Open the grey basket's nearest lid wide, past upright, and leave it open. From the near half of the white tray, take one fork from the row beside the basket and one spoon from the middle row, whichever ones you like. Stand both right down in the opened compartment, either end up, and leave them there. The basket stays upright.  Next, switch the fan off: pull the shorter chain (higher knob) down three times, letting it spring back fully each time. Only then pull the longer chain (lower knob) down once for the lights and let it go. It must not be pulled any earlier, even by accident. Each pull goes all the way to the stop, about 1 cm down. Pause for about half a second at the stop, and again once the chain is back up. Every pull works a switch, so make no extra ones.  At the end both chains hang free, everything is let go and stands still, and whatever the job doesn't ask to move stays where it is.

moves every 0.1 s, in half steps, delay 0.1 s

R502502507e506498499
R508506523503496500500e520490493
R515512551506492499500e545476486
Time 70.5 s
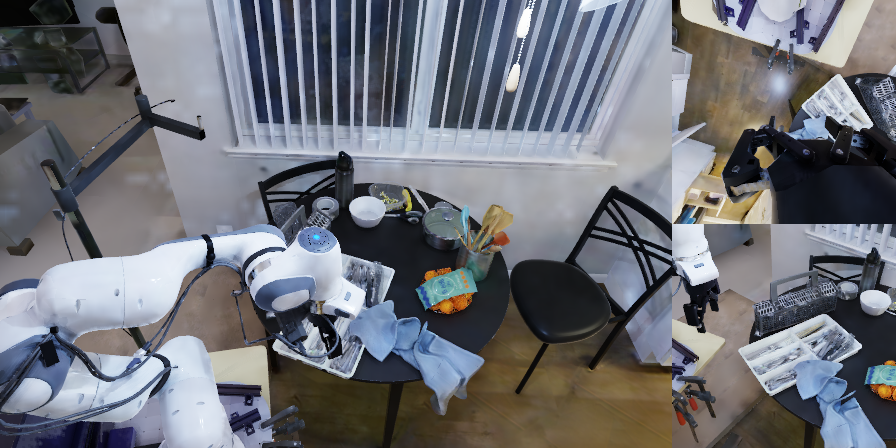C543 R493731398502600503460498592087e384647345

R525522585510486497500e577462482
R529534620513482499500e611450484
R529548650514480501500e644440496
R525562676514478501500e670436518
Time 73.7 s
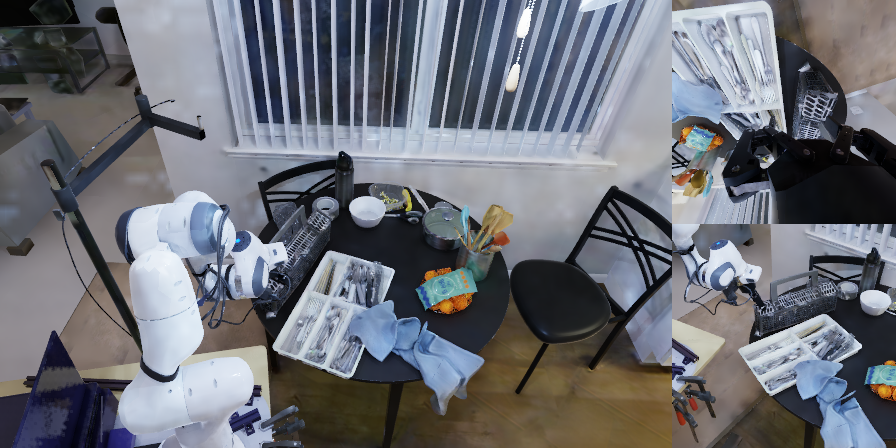C543 R450797500519591536411500546087e418654413

hold
hold
R481522491504500498460
R462544485508498496460
R461546482508498496462
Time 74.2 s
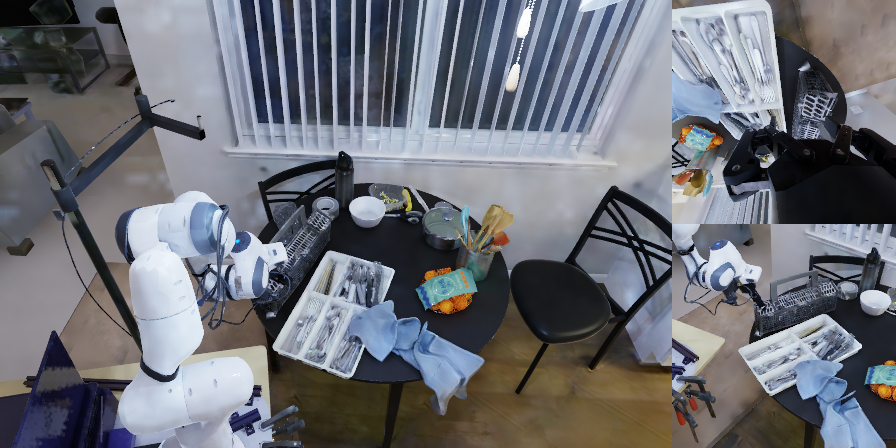C543 R450798501519591537411500546080e417655414

R457564474509500494460
R458570472511500491460
R475552477510502493460
R480558480506502495460
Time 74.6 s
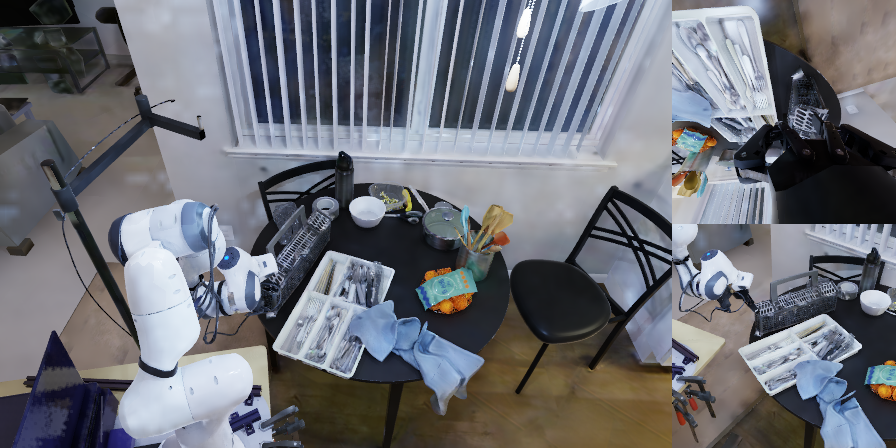C543 R442806499520588542410499544044e410661419

R488558486505504496461
R498544493504504498470
R499544502502504497479
R498544506501504498488
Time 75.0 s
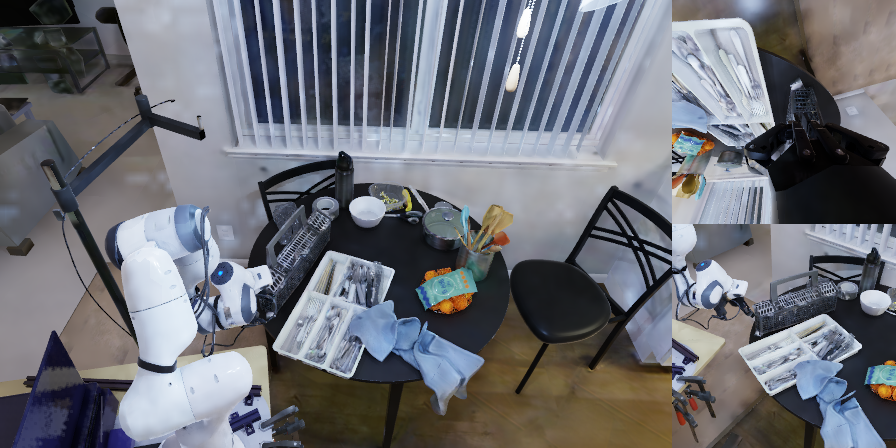C543 R439814496521587544410500543008e405669423

R496542509
R497536508
R502526511
R507518515
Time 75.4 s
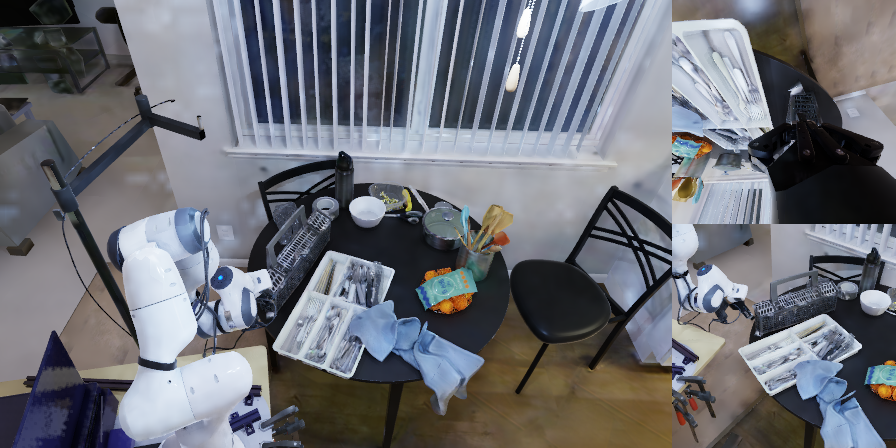C543 R439819497522587544410501543000e403674426

R508510516
R510502517
R511498515
R512496514
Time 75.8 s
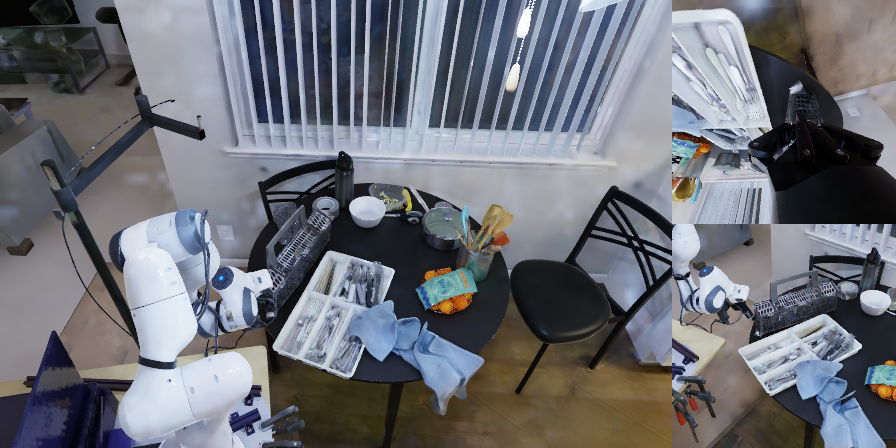C543 R439820499522587545410501543000e403676427

R512496511
R510498507
R509500501
R506502499
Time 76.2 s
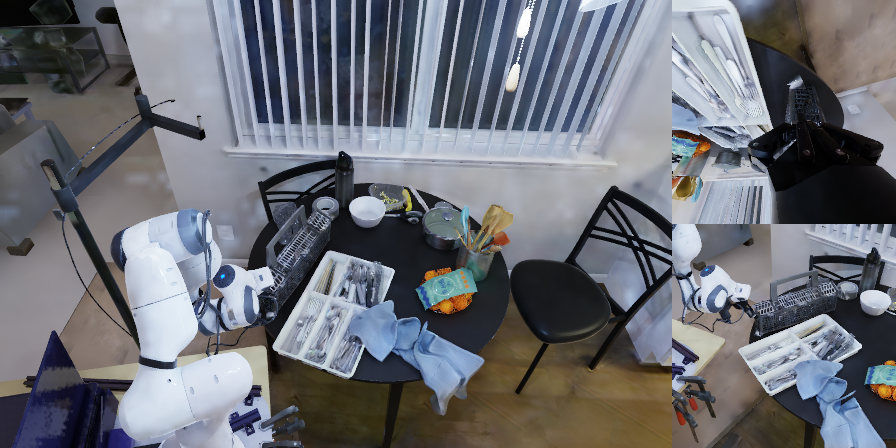C543 R440819502522586546410500543000e404676428

R505502496
R505504496
R505504496
R504502498
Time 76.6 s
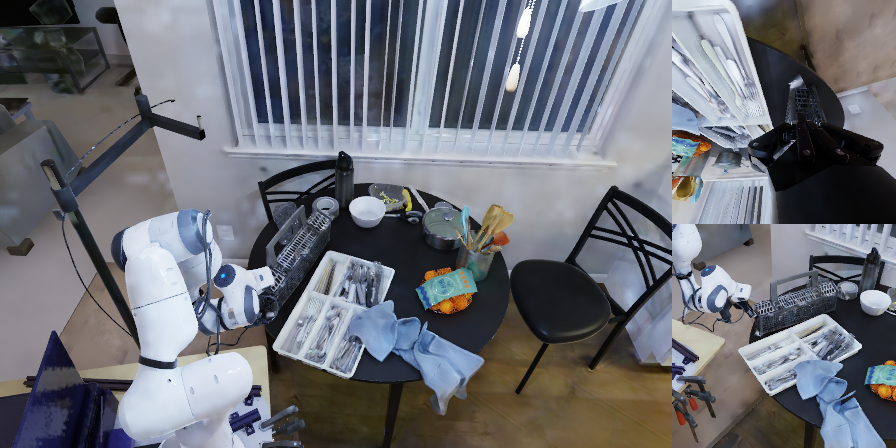C543 R440820502522586546410500544000e404676428

hold
hold
R500496497
R498494496
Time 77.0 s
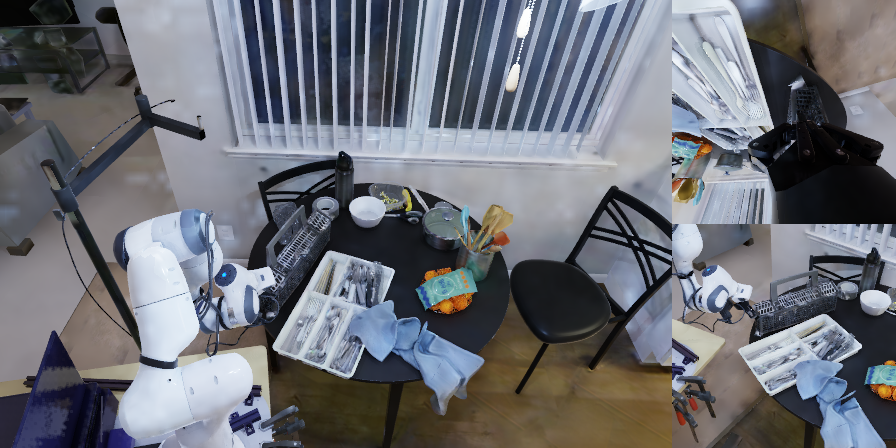C543 R441821502523587544411500545000e405676428

R498494496
R498494496
R500494497
R501496496
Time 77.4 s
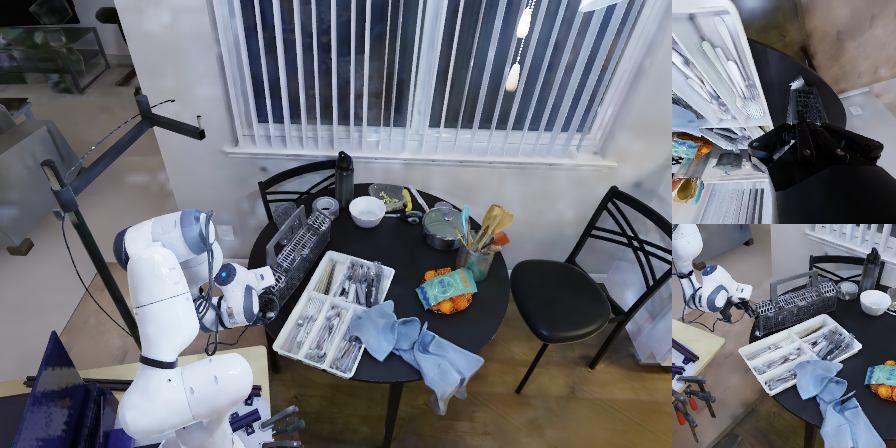C543 R441820502522587544411500545000e405676428

R501498496
R500500493
R501500496
R501500496
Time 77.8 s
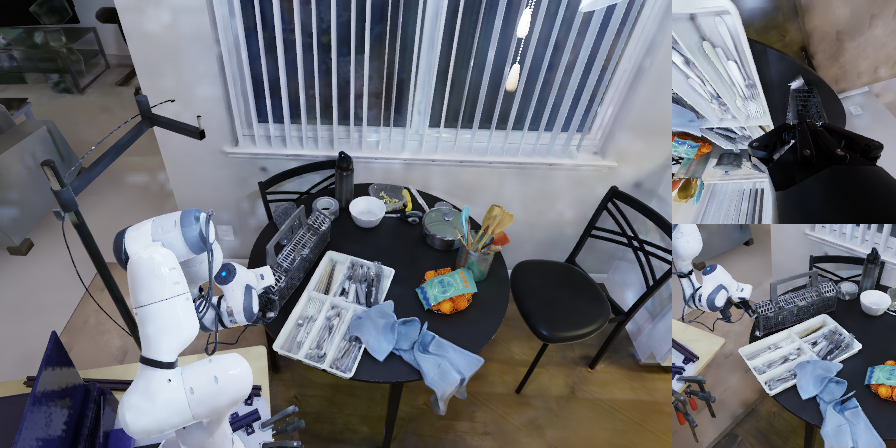C543 R441820502522587544411500545000e405675428

hold
hold
hold
R502482501
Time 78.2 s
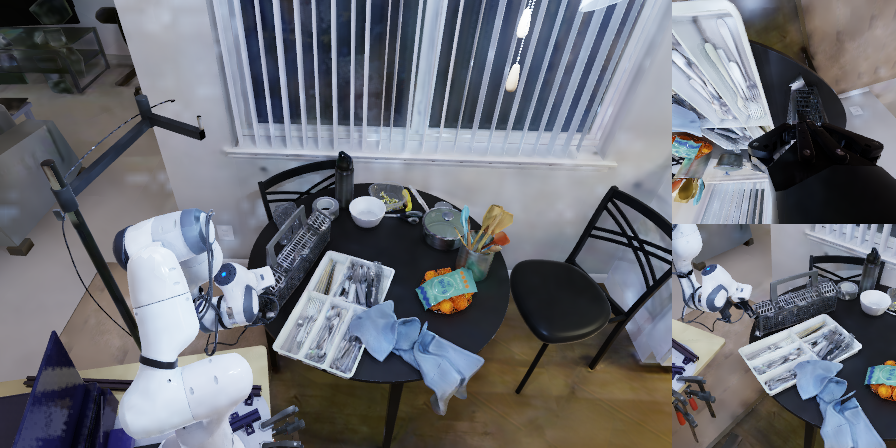C543 R441820501522587544411500545000e405675427

R502466501
R500450503
R499440504
R494436508
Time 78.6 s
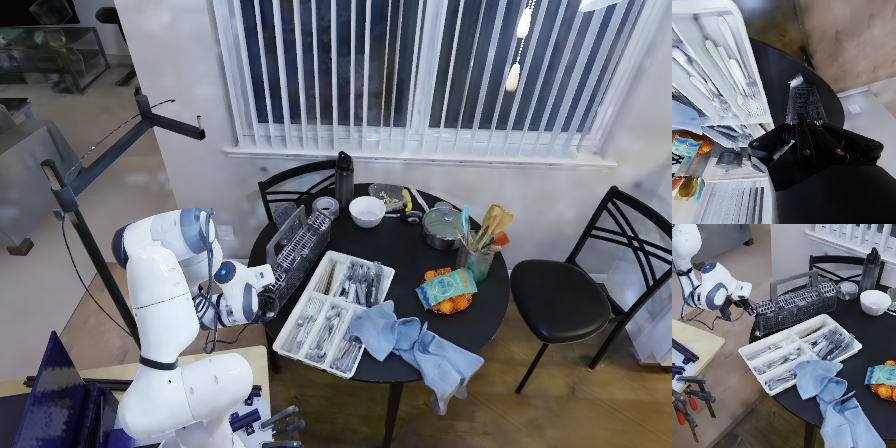C543 R441816502522587545410500545000e406672426

R489436512
R481442516
R477446518
R469456519
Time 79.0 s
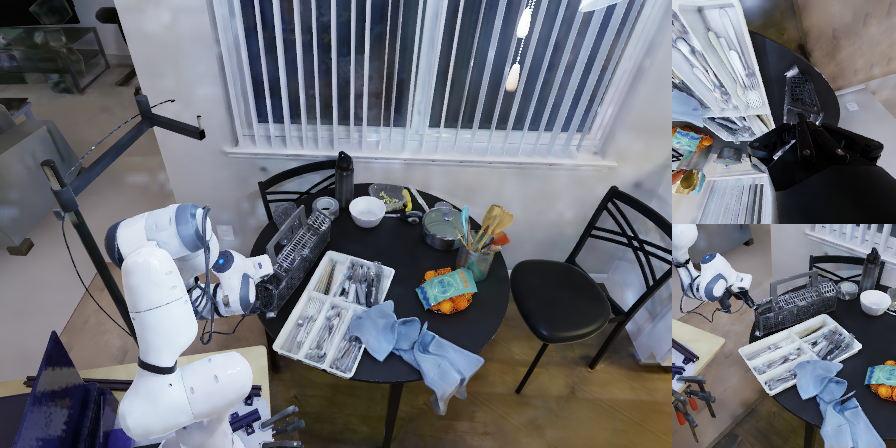C543 R439808504521587545410499544000e406666421

R465462521
R473476517
R473484520
R476490522
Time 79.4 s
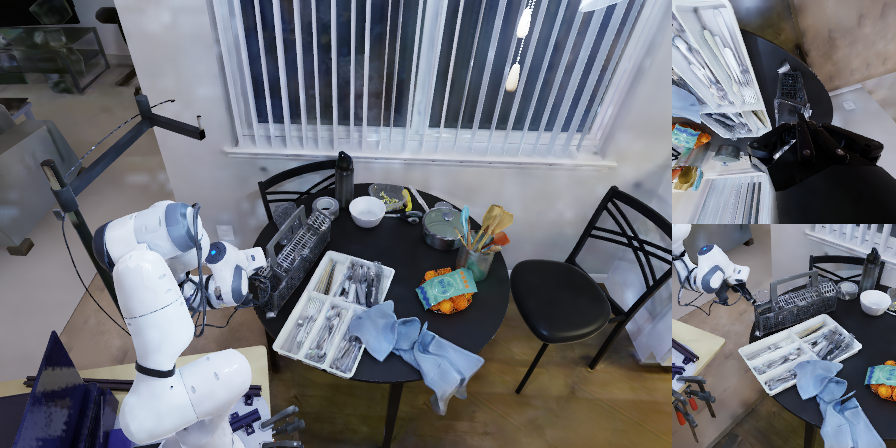C543 R434803506521587544410499544000e403662417

R478494526
R477496528
R480498527
R483502527
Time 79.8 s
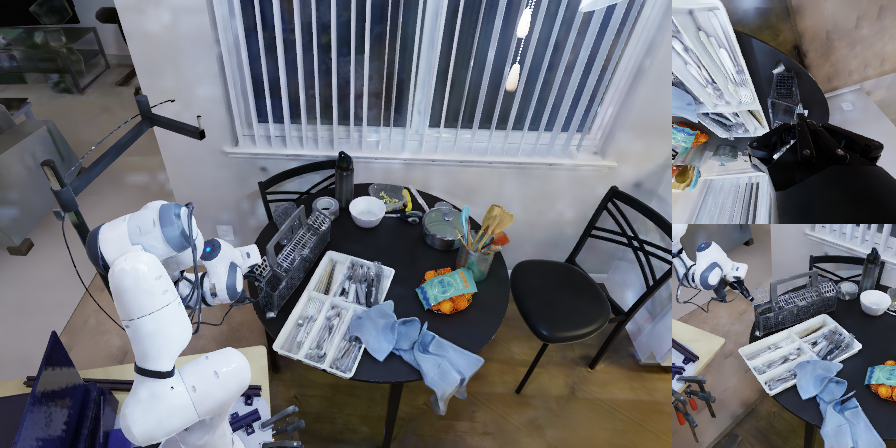C543 R430802507521587544410499544000e401662416

R486504527
R487506528
R488508526
R494508525504504495500
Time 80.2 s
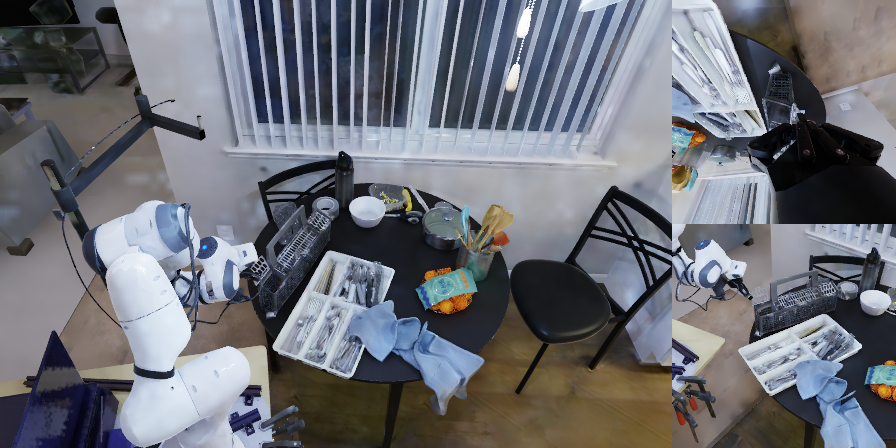C543 R427801508520588544410499543000e399662415

R498510523504504495500
R502510521504504495500
R504510522502504497500
R504510522502504497500
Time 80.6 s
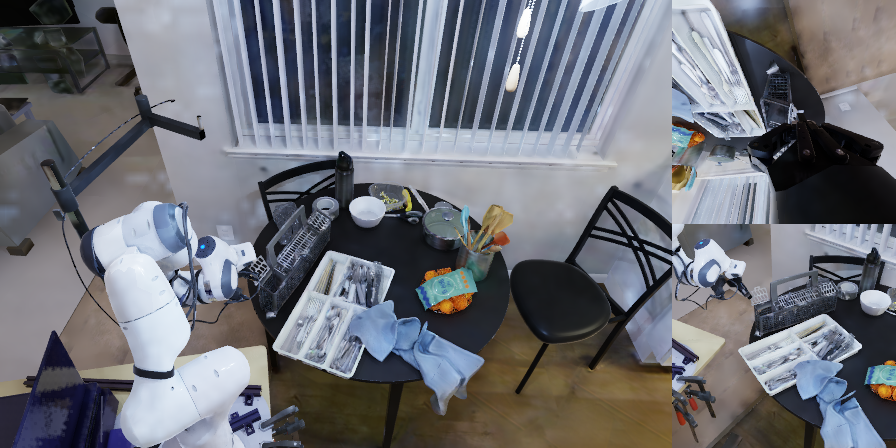C543 R426801508520588544410499543000e398662415

R504508522502504497500
R503508520
R501508513
R500506507
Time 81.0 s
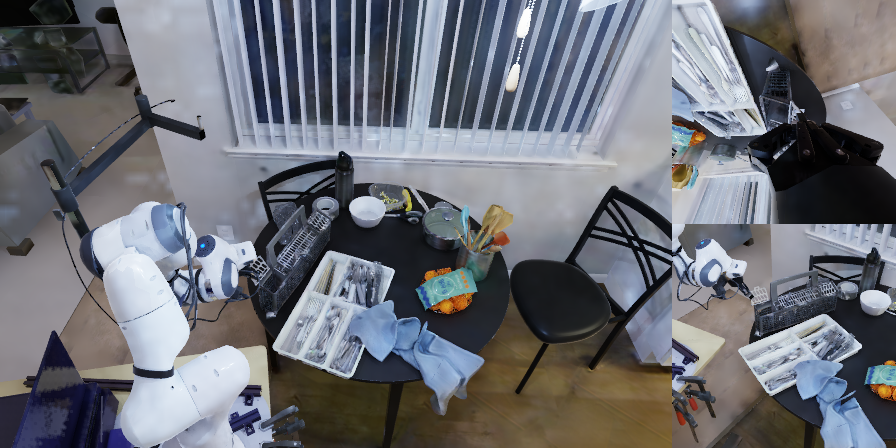C543 R427802511522587544411500545000e397664416

hold
hold
R501496498
R501496496
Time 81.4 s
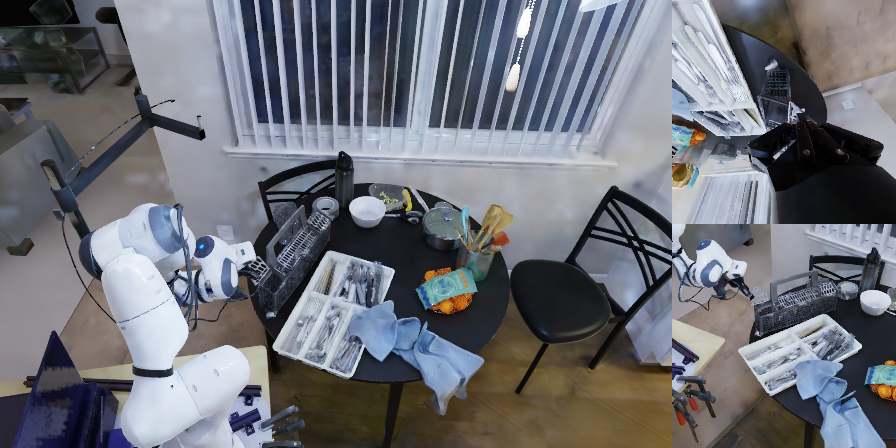C543 R427803512523587544411500545000e395665416

R500496497
R498496496
R498496496
R498496496
R498496496
R498496496
R498496496
R498498496
R499498494
R499500494
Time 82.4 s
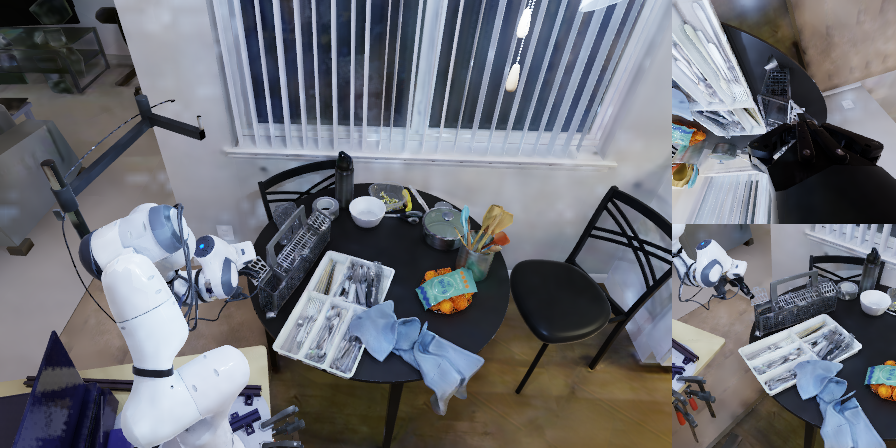C543 R427802512523587544411500545000e395665416

R499500494
R501500496
hold
hold
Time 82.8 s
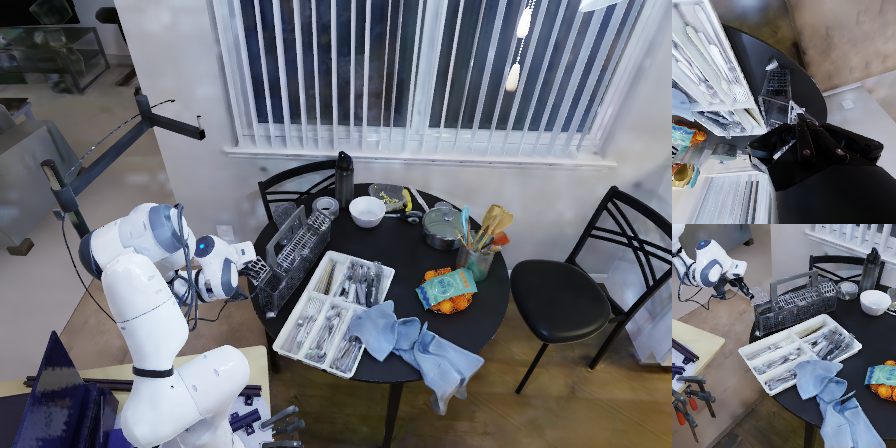C543 R427802511523587544411500545000e396665416

hold
hold
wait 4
R525498483493496502500
R547496465487494508500
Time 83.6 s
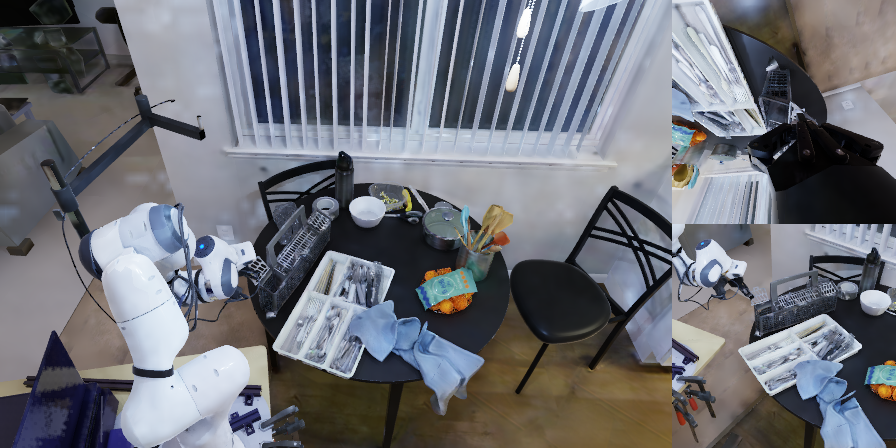C543 R427802511522587544411500545000e397664416

R569492449479492512500
R561488458483494510500
R561484453482494511500
R553490444479492512500
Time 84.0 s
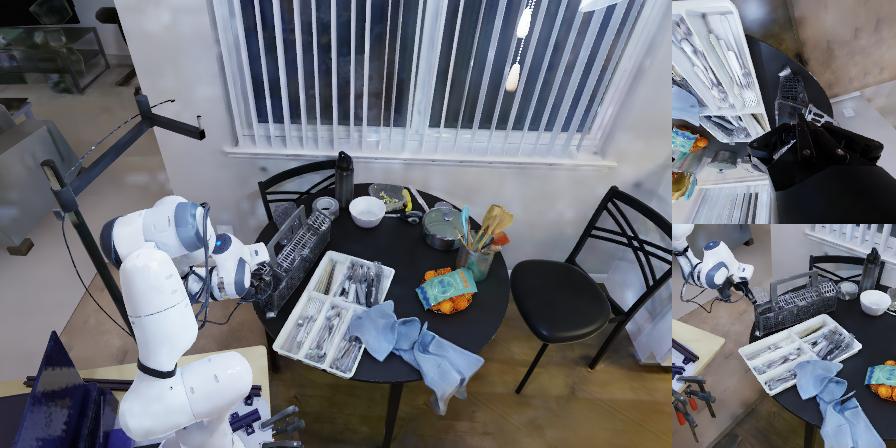C543 R437803506518591537410500543000e410660417

R553500434475490514500
R557514428475490514514
R560526425476492512500
R550534428480492510500
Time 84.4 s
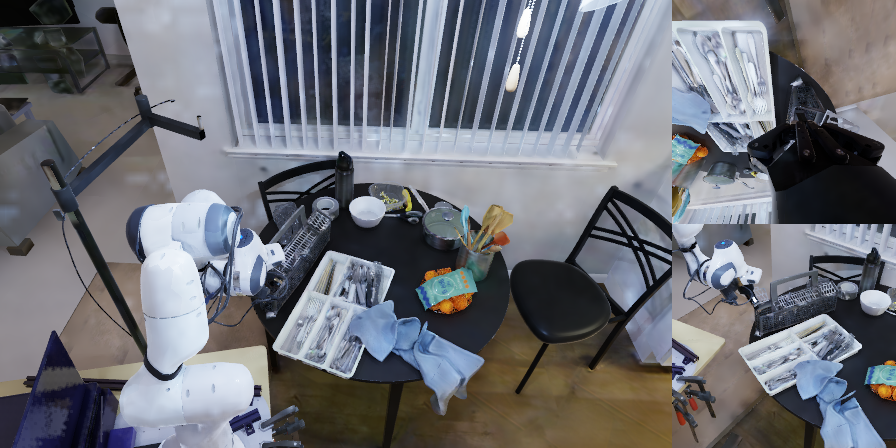C543 R445802498510596527408498539007e425654413

R539550427480494510500
R529562427481494509500
R526572427481494509500
R525580429481494509500
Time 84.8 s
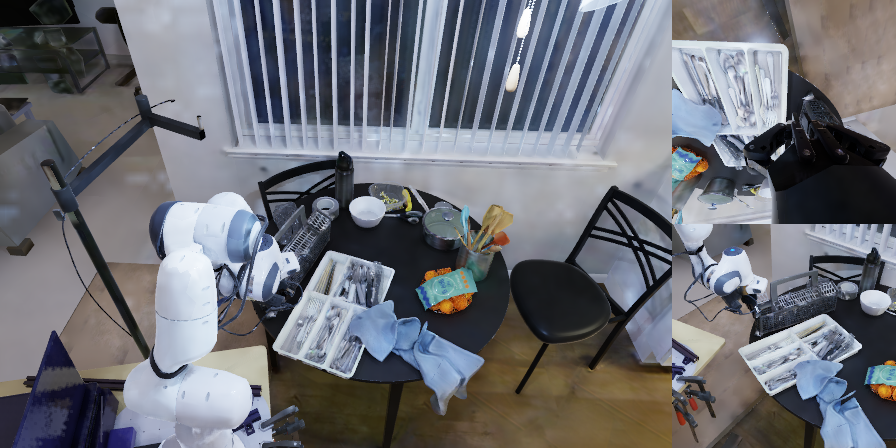C543 R453807487504598519407497536014e436654412

R523590430480494510500
R525594432480494510500
R518576451485496507500
R517580456485498507509
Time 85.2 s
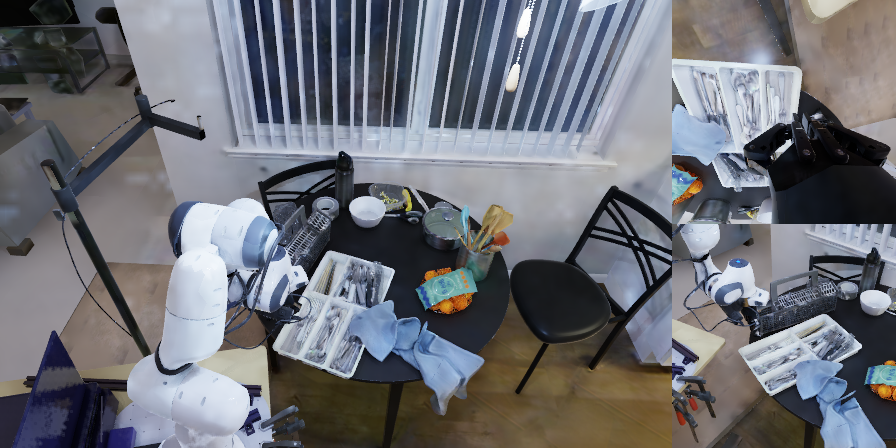C543 R457816477499599511406496533014e444657413

R516586457485498507509
R515592459484496508507
R512598469488498506500
R510598483492500504500
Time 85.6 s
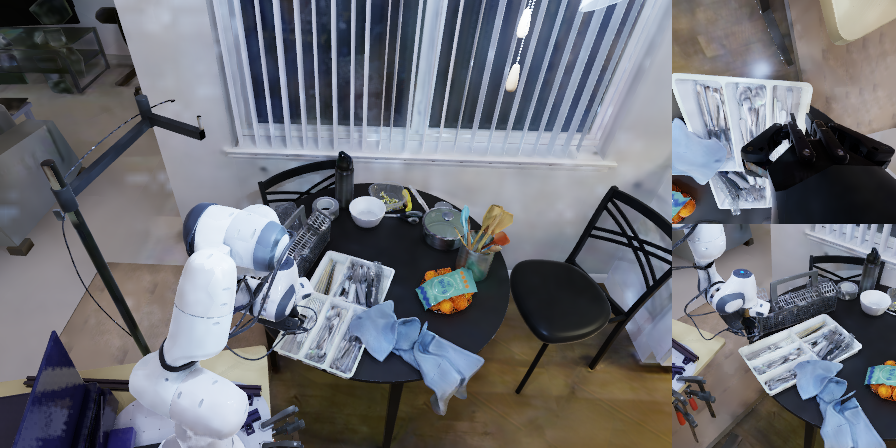C543 R459824469496600504405495531024e449661416

R506592492
R502584501
R502576507
R505568506
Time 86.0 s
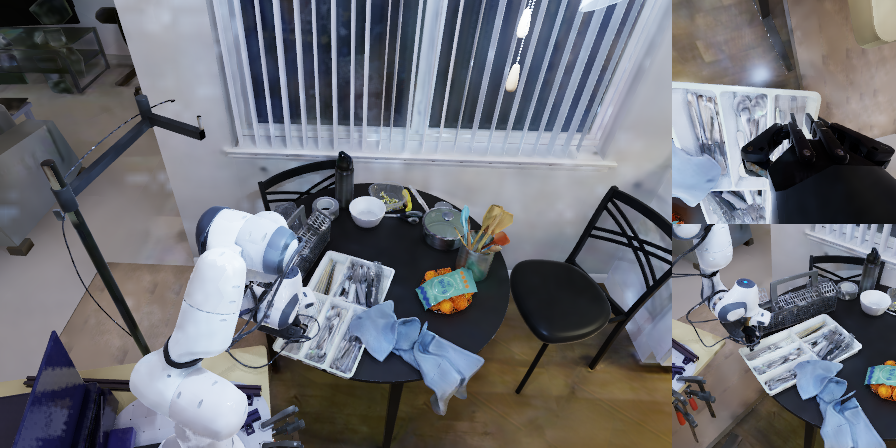C543 R459833467494600501405494531023e453667420

R505560506
R506554505
R506552505
R508552503
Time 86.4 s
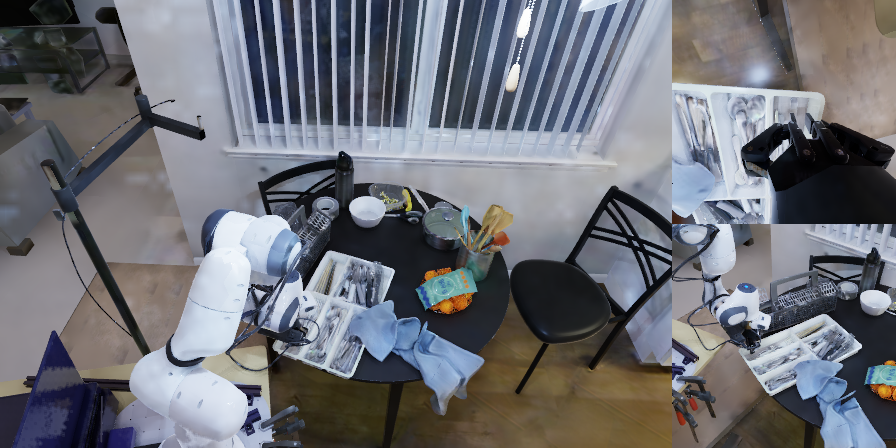C543 R459837467494600501405493531023e454671422

R506550502
R506546502
R507540500
R507536500
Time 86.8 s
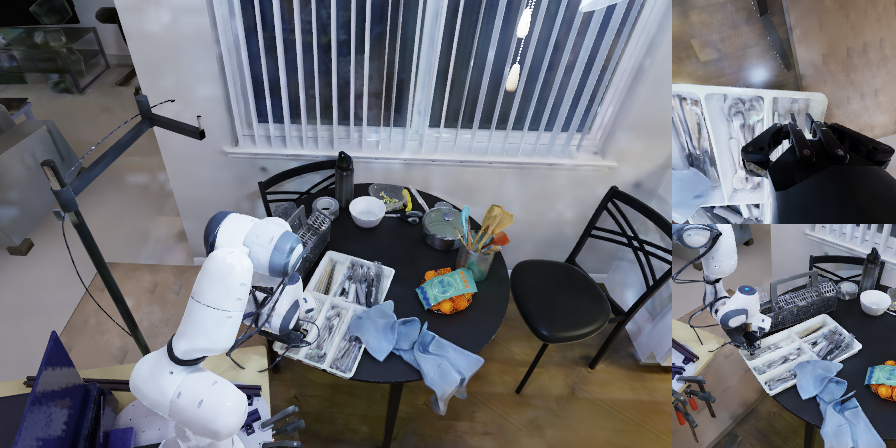C543 R459840468493600502405493531023e455674423

R507532500
R507530500
R508530499
R506528499
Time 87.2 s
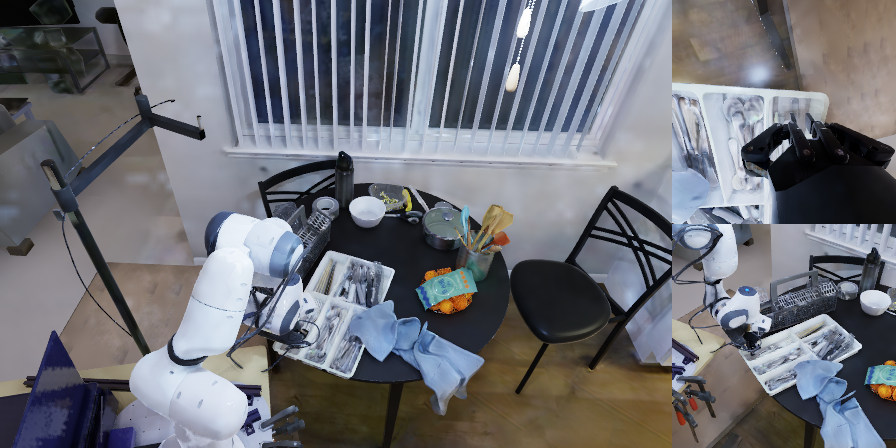C543 R459841468494600502405493531023e455675424

R503522500
R500512503
R499502504
R500496503
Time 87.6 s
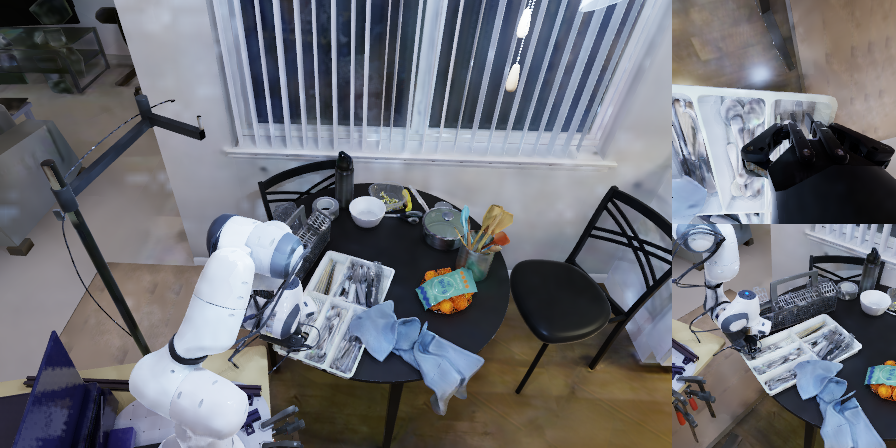C543 R459845468495600502405495531023e454678426

R502492501
R501492498
R501494496
R501494496
